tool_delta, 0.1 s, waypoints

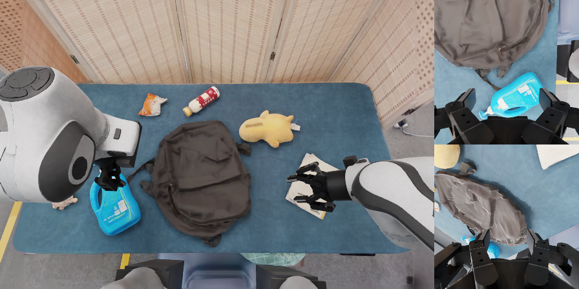R 221 672 149, -64 76 10, 39 43 -81, 52. L -237 563 184, 2 100 -1, -6 -1 -100, 85. Camera 878, -1 92 40, 100 1 0

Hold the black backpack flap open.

R505507526510482483501
